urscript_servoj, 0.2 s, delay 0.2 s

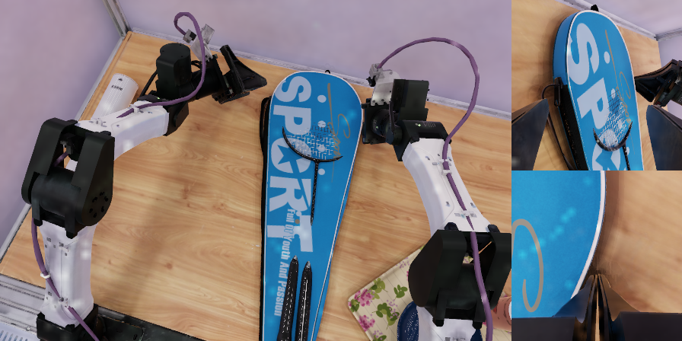R joints 13 149 129 -30 -8 -9, 608 -149 19, 59 27 -76, 41 -91 -1, 0. L joints -4 135 92 26 36 -48, 599 147 108, 74 -63 -24, -19 -53 83, 86. Camera 145 6 745, 36 10 -93, 28 -96 0
servoj([0.2218, 2.6061, 2.2525, -0.5219, -0.1420, -0.1517]) # right
rq_move(255) # right
servoj([-0.0740, 2.3509, 1.6074, 0.4529, 0.6298, -0.8461]) # left
rq_move(5) # left

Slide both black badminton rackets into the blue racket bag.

servoj([0.2237, 2.5959, 2.2441, -0.5101, -0.1327, -0.1489]) # right
servoj([-0.0755, 2.3654, 1.4621, 0.5415, 0.7360, -1.0316]) # left
rq_move(2) # left
